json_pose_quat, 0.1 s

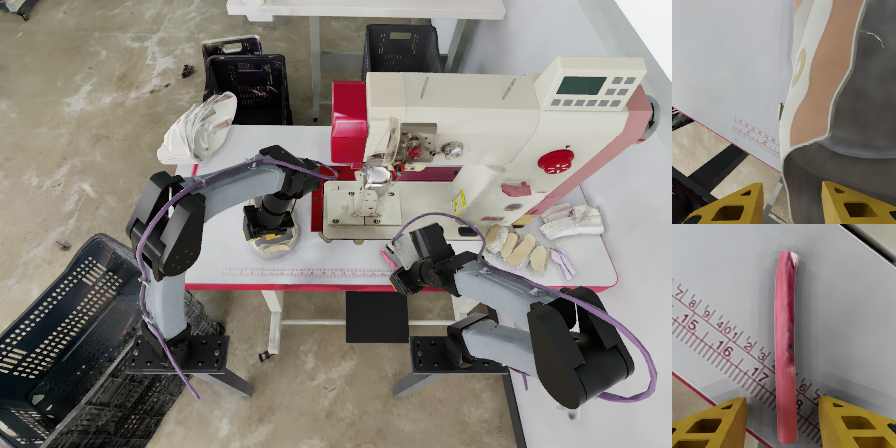R 192 -206 13, 33 26 -91, 61 -79 0, 37. L 255 145 96, -6 38 -92, 34 -86 -38, 30. Camera -157 -19 862, 50 -2 -86, 0 -100 2
{"right": {"position": [0.192, -0.206, 0.013], "rotation": [0.072, -0.924, -0.317, -0.203], "gripper": 0.037}, "left": {"position": [0.255, 0.145, 0.096], "rotation": [0.195, -0.965, -0.175, -0.005], "gripper": 0.030}}

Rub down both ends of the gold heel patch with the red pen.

{"right": {"gripper": 0.036}, "left": {"position": [0.254, 0.149, 0.085], "rotation": [0.208, -0.962, -0.179, 0.008]}}
